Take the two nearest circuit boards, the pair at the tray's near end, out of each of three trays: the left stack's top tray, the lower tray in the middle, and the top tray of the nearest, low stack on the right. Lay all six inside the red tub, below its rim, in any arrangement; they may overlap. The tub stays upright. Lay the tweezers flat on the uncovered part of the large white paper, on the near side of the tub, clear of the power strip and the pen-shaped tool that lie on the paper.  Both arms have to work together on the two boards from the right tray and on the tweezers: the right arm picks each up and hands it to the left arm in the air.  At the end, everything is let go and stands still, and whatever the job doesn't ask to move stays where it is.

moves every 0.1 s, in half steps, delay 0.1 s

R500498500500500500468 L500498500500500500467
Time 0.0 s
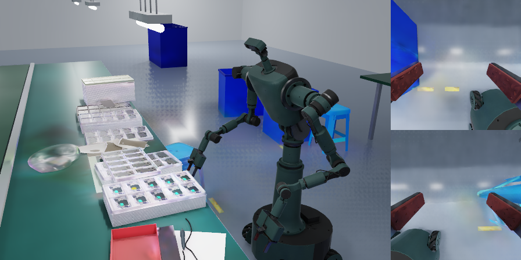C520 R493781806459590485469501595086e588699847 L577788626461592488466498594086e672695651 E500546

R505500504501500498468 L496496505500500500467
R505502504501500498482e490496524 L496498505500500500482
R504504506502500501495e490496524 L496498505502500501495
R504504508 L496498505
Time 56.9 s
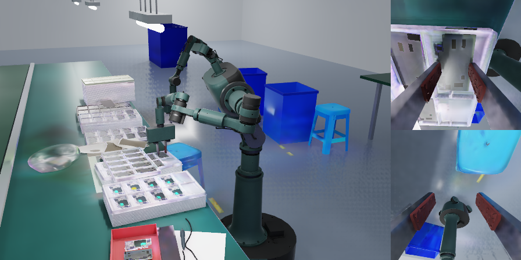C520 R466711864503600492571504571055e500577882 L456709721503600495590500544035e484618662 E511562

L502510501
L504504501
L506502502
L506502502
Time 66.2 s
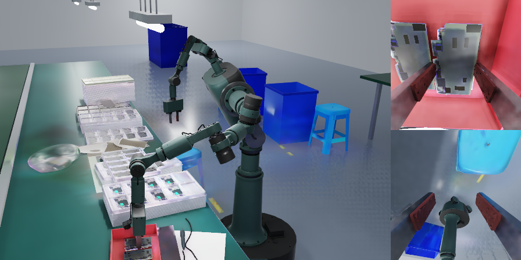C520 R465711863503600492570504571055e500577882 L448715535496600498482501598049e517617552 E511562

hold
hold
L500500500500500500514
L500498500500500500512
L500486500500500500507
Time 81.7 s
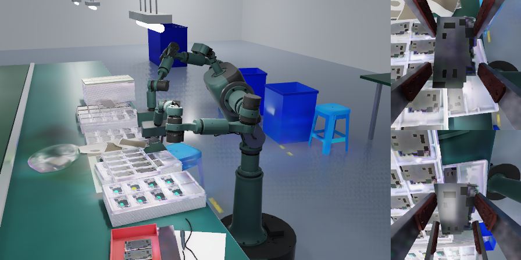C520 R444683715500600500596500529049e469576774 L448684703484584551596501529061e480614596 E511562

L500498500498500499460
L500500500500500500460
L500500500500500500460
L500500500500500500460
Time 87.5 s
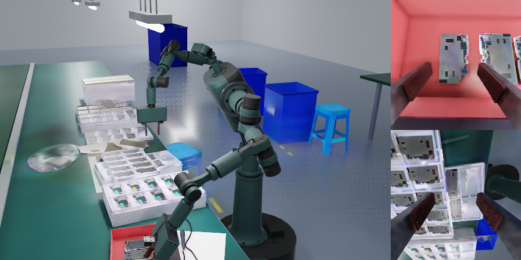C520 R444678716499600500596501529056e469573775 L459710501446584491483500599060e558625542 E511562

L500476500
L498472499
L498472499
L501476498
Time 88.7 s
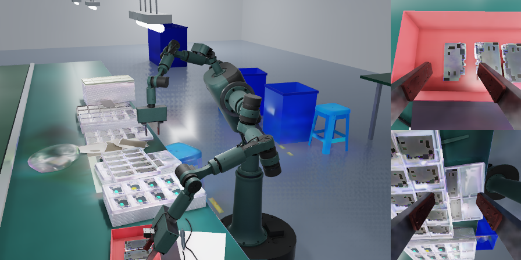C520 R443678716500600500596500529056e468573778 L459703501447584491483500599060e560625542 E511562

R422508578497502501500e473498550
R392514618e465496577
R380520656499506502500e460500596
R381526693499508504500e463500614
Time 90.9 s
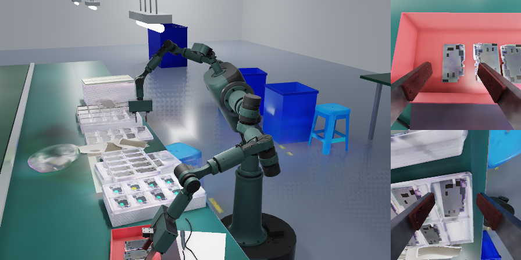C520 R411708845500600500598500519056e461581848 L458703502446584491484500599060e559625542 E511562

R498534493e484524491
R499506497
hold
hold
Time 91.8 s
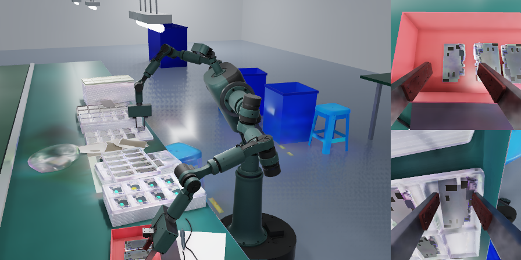C520 R409713844499600501598500520038e458586846 L458703502447584491483500599060e559625542 E511562

R496512501
R498512499
R498510499
R496506499
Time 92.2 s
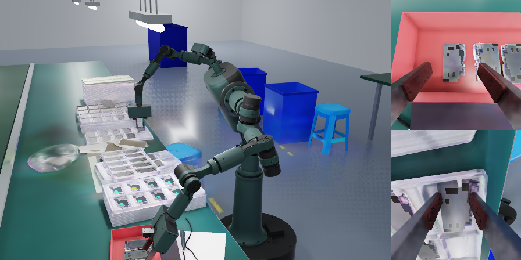C520 R409714844500600501598500520035e457587846 L458703502446584491483500599060e559625542 E511562

R494502498
R492502498
R492502498
R494500498
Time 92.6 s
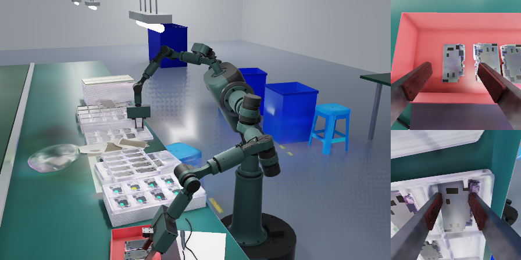C520 R407714844499600501598500520035e457588846 L458703502446584491484500599060e559625542 E511562

R498498499
R500488500
R500478500
R498484499
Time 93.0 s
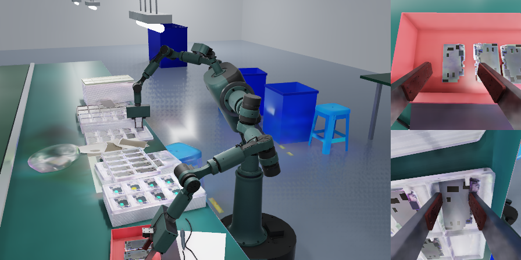C520 R407712843499600500598501520035e457587846 L458703502446584491484500599060e559625542 E511562

R500496500
R502502501
R502504501
R502504501
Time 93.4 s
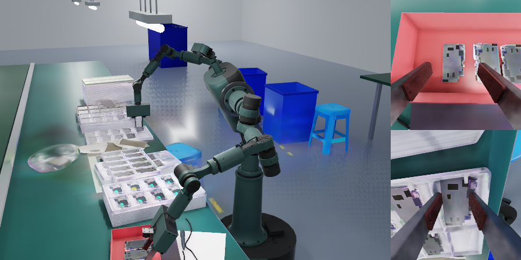C520 R408712843499600500598500520035e457586846 L458703502446584491483500599060e559625542 E511562

R504504501
R502504501
hold
hold
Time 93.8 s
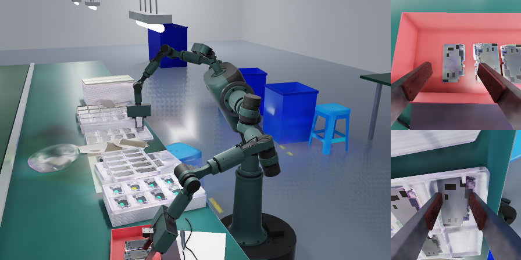C520 R408712843500600500598500520035e457586846 L458703502446584491483500599060e559625542 E511562

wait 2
R499504502
R501506504
R501510503
R502512501
R503512499
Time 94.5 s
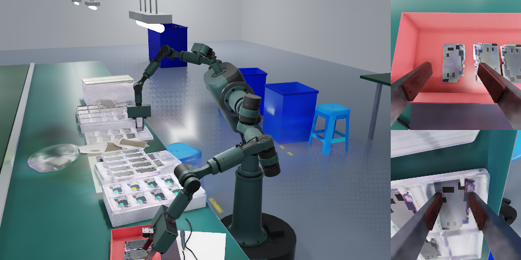C520 R409714844500600500598500520035e457587846 L458703502446584491483500599060e559625542 E511562

R502512501
R503508499
R504504499
R506504502
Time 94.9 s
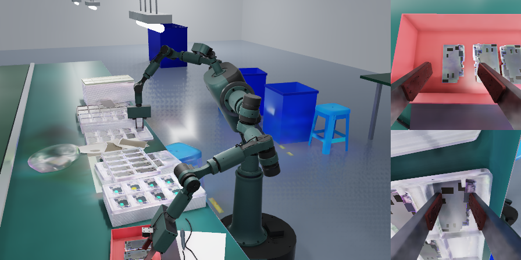C520 R408715844499600500598501520035e457588846 L458702502446584491484500599060e559625542 E511562

R508504502
R506504500
R503502499
R502490501
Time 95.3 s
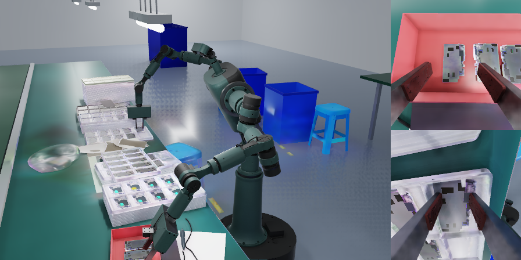C520 R408715844498600500598502520035e457587846 L458702502446584491483500599060e559625542 E511562

R504480501
R500484500
R498496499
R498504499
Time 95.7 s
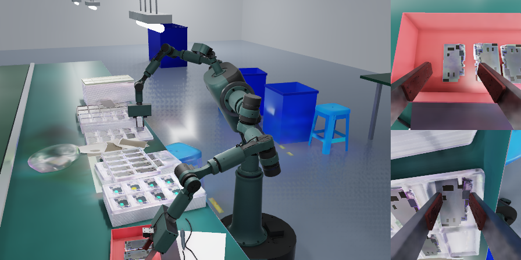C520 R409712844499600500598501520035e458585847 L458703502446584491483500599060e559625542 E511562

R496506499
R496504499
R499504497
R499506497
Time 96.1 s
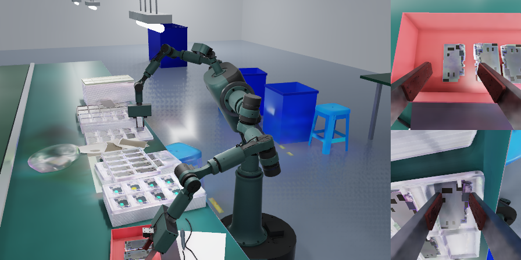C520 R409713844499600501598501520035e458586847 L458703502446584491483500599060e559625542 E511562

R498504499
hold
hold
hold
R497502497500498500520
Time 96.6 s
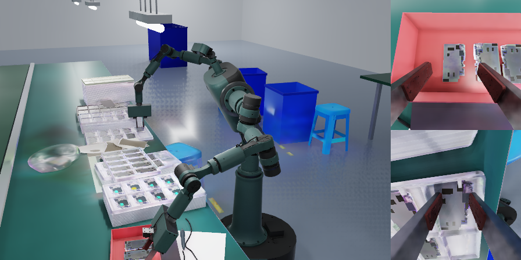C520 R409713844499600501598501520035e458586846 L458703502446584491483500599060e559625542 E511562

R496502494500498500520
R497502495500500500506
R497500495
R497500497
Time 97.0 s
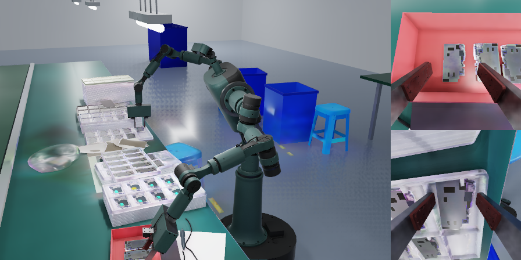C520 R409713843499600501598501521055e457586846 L458703502446584491483500599060e559625542 E511562

R499504497
R500506500
R500504500
R500504500
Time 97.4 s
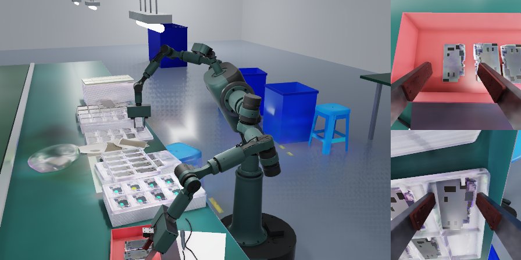C520 R408713843499600501598501521055e457587846 L458703502446584491483500599060e559625542 E511562

R500506500
R501508498
R501506498
R500506500
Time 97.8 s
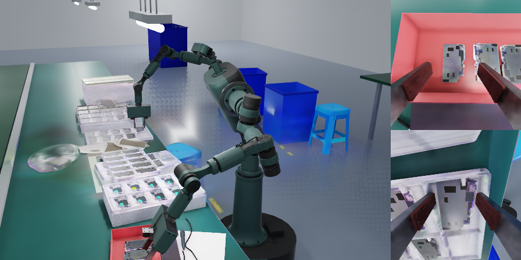C520 R408714843499600500598501521054e457587846 L458703502446584491484500599060e559625542 E511562

R500508500
R499508497
R499508497
R500506500 L503504499
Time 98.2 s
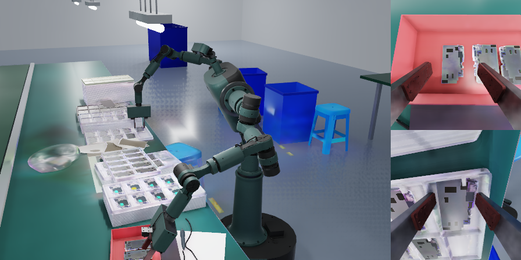C520 R408714843499600500598501520053e457587846 L457702502446584491484500599060e558625543 E511562

R500506500 L503504499
R500506500 L502504501
R500506500 L503504499
R501506498 L503504499 B500500506
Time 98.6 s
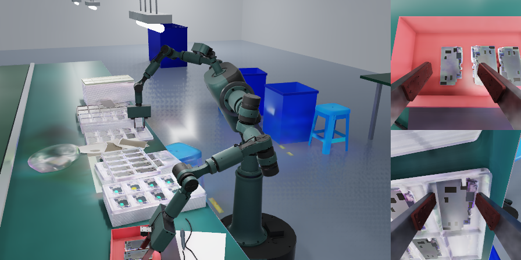C520 R408714843498600500598502521053e458587847 L456702503446584491484500599060e558625543 E511562

R502506501 L502504501 B500500507
R503506503 B500500509
R503506503 B500500509
R503506503 B500500506
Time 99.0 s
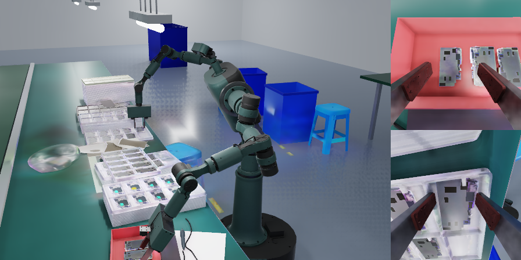C520 R408714843498600500598502521053e458587847 L456702503446584491484500599060e558625543 E511562

R501506503
R500506500 L502504501
R500506500 L503504499
R499506497 L503504497
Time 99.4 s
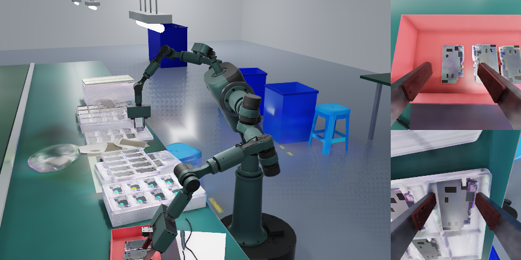C520 R408714843499600500598501521053e457587846 L458702502446584491484500599060e559625542 E511562

R497506495 L505504497
R497508497 L505504497
R497508497 L505504497
R497508495 L507504498
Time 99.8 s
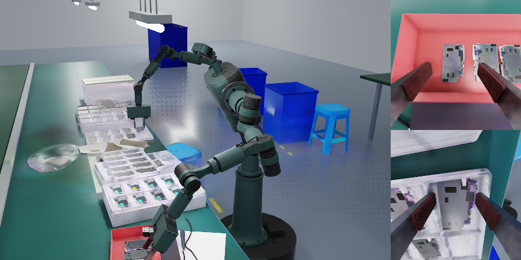C520 R408714843499600501598501521053e457587846 L458702502446584491483500599060e560625542 E511562

R498496493 L508504496
R498484493 L508506496
R497490495 L507504498
L505502497
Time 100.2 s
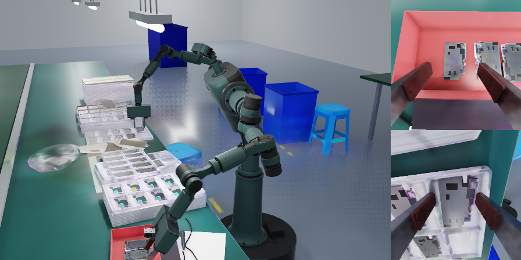C520 R407712842498600501598501521054e457586845 L459703501446584491483500599060e560625542 E511562

L503502499
hold
hold
hold
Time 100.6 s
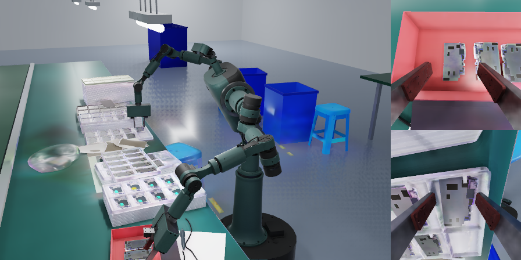C520 R408712843499600501598501521054e457586846 L459703502446584491483500599060e560625542 E511562

L503502499
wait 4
L503502499
L503502499
R502504501501500498481
R503508503501500498481
R504512501500500500493
R504514501
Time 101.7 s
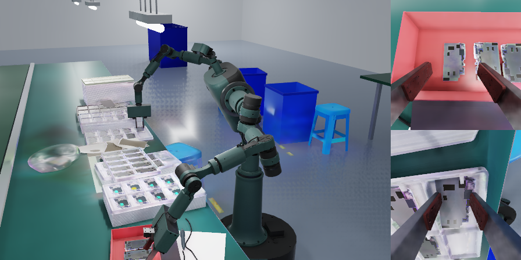C520 R409713843499600501598501521037e457587846 L459703502446584491483500599060e560625542 E511562

R502514501
R500514500
R499510497
R501506498 L503504499
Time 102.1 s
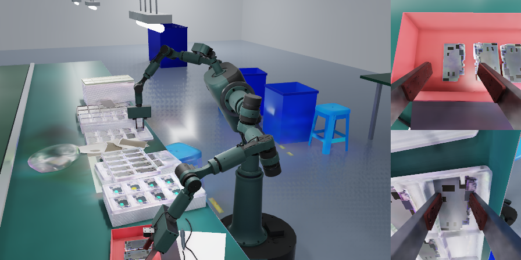C520 R409715843499600500598501521036e457587846 L458702502446584491483500599060e560625542 E511562

R504506501 L503504499
R506506502
R506506502 L503504499
R504504501 L502504501
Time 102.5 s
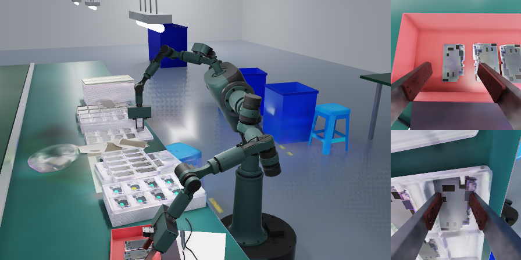C520 R409715843498600500598502521036e457587846 L459702502446584491483500599060e560625542 E511562

R504502499 L502504501
R504492499 L503504499
R502482501 L501504498
R500482500
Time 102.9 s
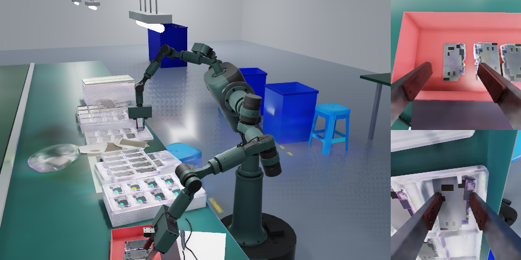C520 R410713843499600500598501521036e457586846 L459703502446584491483500599060e560625542 E511562

R499494497
R496504499
R496504499
R498504499
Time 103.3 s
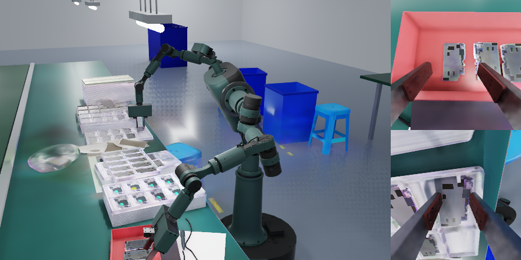C520 R410712843499600501598501521036e458585846 L459703502446584491483500599060e560625542 E511562

R498506499
R496506499
hold
hold
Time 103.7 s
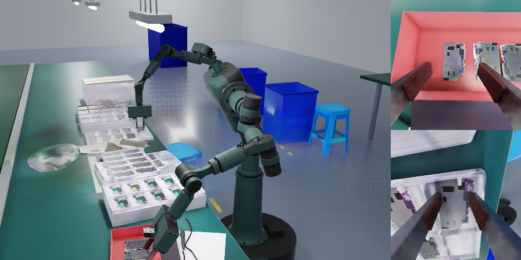C520 R409713844499600501598501520036e458586846 L459703502446584491483500599060e560625542 E511562

hold
hold
R499500497500500500518
R496500499500500500518
R494502498500500500506
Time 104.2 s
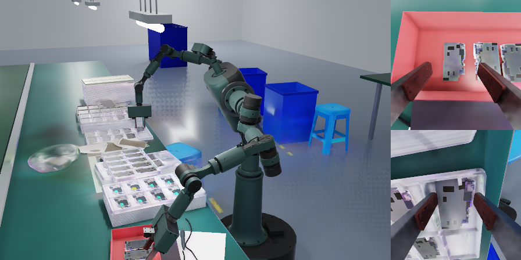C520 R409713844499600501598501520054e457586846 L459703502446584491483500599060e560625542 E511562

R497502497
R501504498
R500506500
R498506499
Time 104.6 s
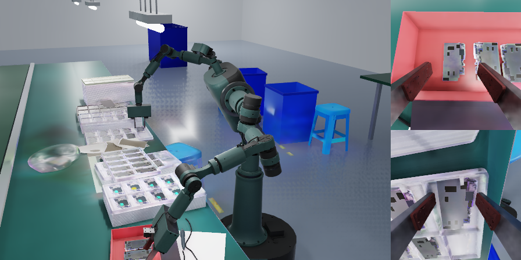C520 R409713843499600501598500520054e457586846 L459703502446584491483500599060e560625542 E511562

R500506500
R501506498
R501506498
R500506500
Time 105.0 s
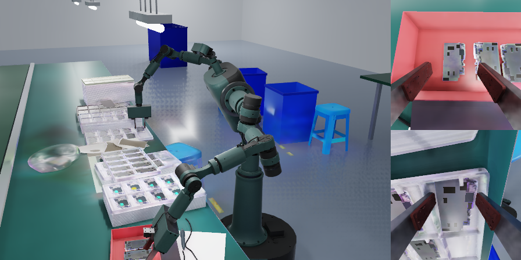C520 R409714843499600501598500520054e457587846 L459703502446584491483500599060e560625542 E511562

R500506500
R500506500
R498504499
hold
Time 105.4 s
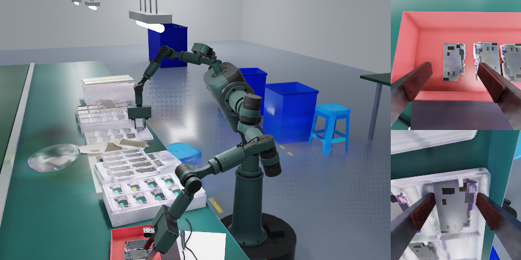C520 R409715843500600501598500521054e457588846 L459703502446584491483500599060e560625542 E511562

hold
hold
hold
R501502498500500500460
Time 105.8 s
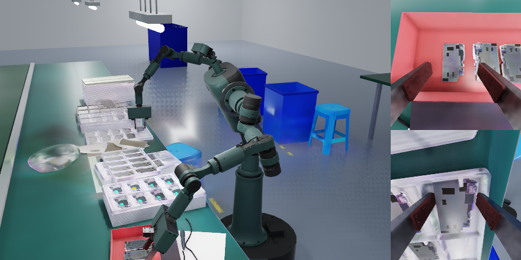C520 R409715843500600501598500521054e457588846 L458703502446584491483500599060e560625542 E511562

R501502498500500500460
R500502500501500498460
R500502500501500498460
R500502500500500500460
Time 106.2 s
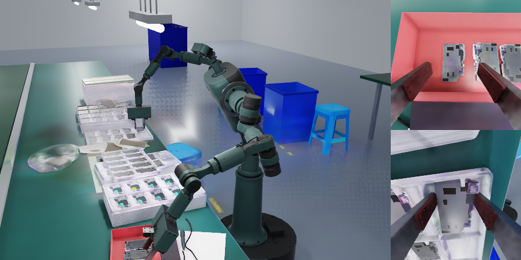C520 R409715843499600501598500521049e457587846 L458703502446584491483500599060e560625542 E511562

R500490500
R500478500
R498474499
R500474500
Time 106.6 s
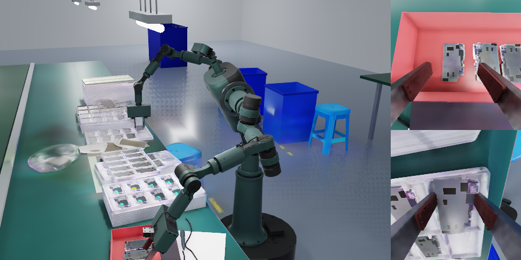C520 R408711843499600500598501521049e458585846 L458703502446584491483500599060e560625542 E511562

R500472500
R500484500
hold
hold
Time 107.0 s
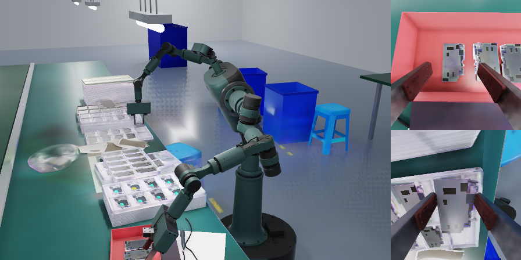C520 R408707843499600500598501521049e459583846 L458703502446584491483500599060e559625542 E511562

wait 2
R494498486e496502494
R482488446498498499490e490496474
R469474393497496501490e482490444
R464464344499496504490e480484418
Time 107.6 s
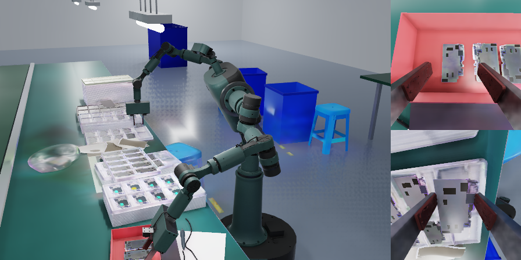C520 R405705832499600500598501520049e458582839 L458703502446584491484500599060e559625542 E511562

R473456302499494504490e481482395
R493452273497492501490e486482378
R518450254498492499490e496484367
R549452247498492499490e509486360
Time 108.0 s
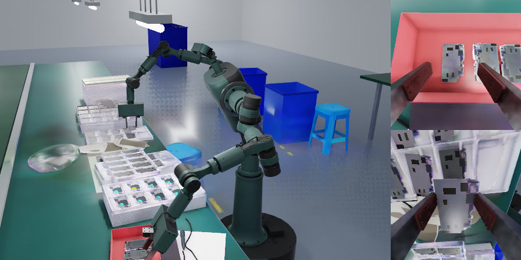C520 R404694785498600498597503523049e456578815 L458703502446584491484500599060e559625542 E511562

R581456253498492499490e523488362
R607464272501492498490e534492368
R621470299503492497490e541496379
R625478334503494497490e544500396
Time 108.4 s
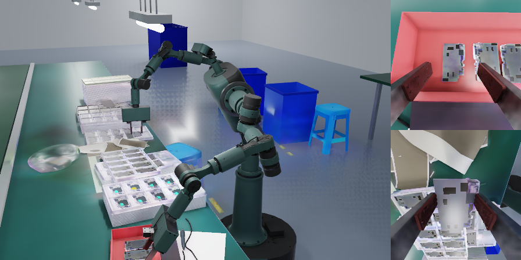C520 R425686735499600499596501527049e461576789 L459703502446584491483500599060e560625542 E511562

R615484371e541500419
R591490412501496498490e534500441
R556496451e522502465
R521500481e507502485
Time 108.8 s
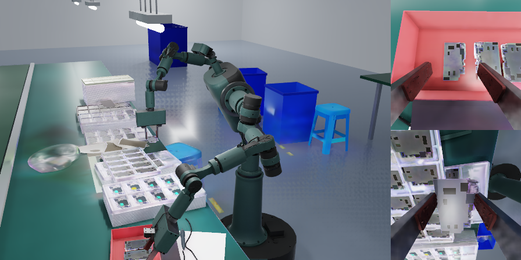C520 R445683714501600499595500530049e468576774 L459703502446584491483500599060e560625542 E511562

R503500497
hold
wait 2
L490498511500502500500e494500500
L457490541500510500500e475496498
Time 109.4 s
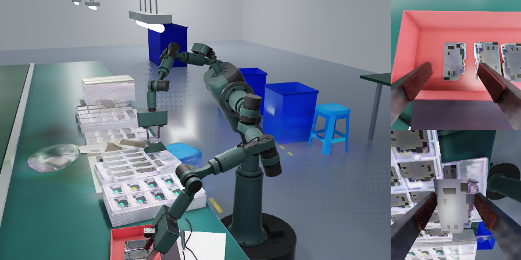C520 R445683714501600499595500530049e469576773 L459702502446584491483500599060e558625542 E511562

L418480583500520500500e450492498
L386468629502530501500e428490502
L368462672502540501500e409488508
L365460713500546500500e394484516
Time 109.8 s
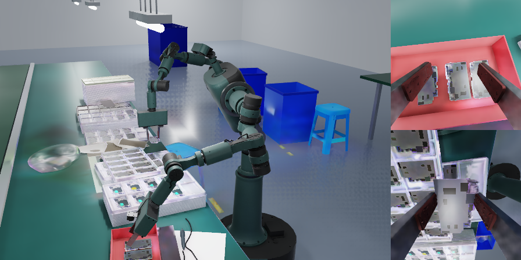C520 R445683714501600499595500530049e469576773 L436696528445583503505499600060e545622544 E511562

L375456752500552500500e384484527
L398456785500556500500e378484540
L428458803500558500500e375484554
L467462813500560500500e375486567
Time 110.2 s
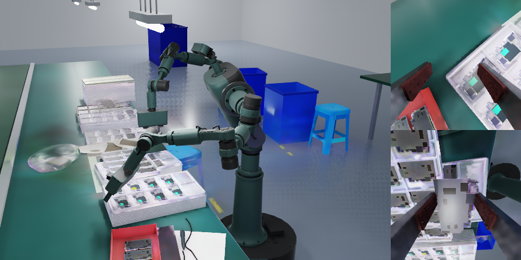C520 R445683714501600499595500530049e469576773 L414686588451583525544499590060e520619552 E511562

L506466811498560499500e382490577
L543470800498560499500e389492588
L573474778499556497500e402494594
L596478743498552499500e417496595
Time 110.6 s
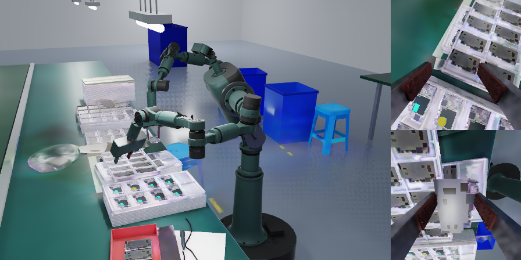C520 R445683714501600499595500530049e469576773 L421678653467584543578499562060e497617569 E511562

L606480707498548499500e433498590
L605484668498540499500e446500583
L594488631500532500500e461502569
L574492589500524500500e473502550
